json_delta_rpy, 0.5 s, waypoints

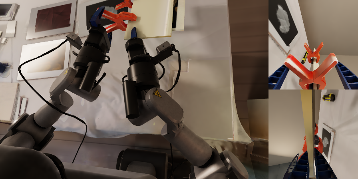R 497 -32 171, 95 22 -21, -21 -5 -98, 10. L 560 78 164, 97 -15 -21, 20 -13 97, 102. Camera 158 -199 699, 24 27 -93, 6 -96 -26

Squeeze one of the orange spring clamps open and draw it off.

{"right": {"position": {"x": 0.0, "y": 0.0, "z": 0.1}, "rotation": {"roll": 0.0, "pitch": -0.1, "yaw": 0.0}, "grip": 0.00}, "left": {"position": {"x": -1.1, "y": 0.8, "z": -1.7}, "grip": 0.60}}
